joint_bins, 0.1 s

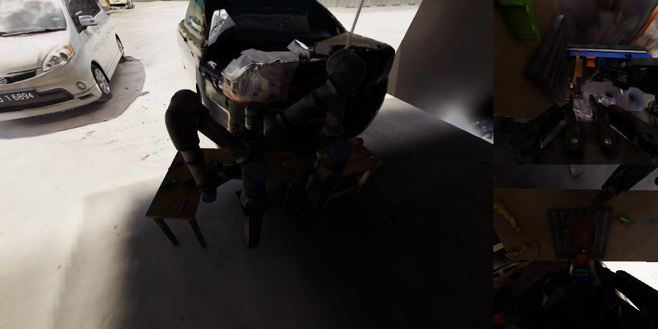R joints -24 -102 -118 -49 75 -93, 383 118 675, 24 -9 -97, 37 93 1, 50. L joints -15 -130 -146 -79 53 82, 287 200 585, 37 -93 -6, 9 -3 100, 35. Camera -509 482 1448, 66 -24 -71, -35 -94 0

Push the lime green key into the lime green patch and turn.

128 136 118 139 126 119 146 128 128 128 128 128 128 102
